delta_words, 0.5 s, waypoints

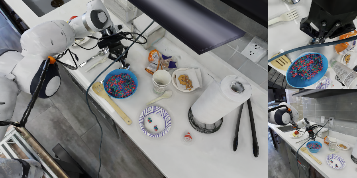R -52 837 577, 41 74 -53, 91 -32 26, 2. Camera 876, 0 89 45, 100 0 0

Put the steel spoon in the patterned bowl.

R right 7 down 17 near 8 tipaway 1 open 1
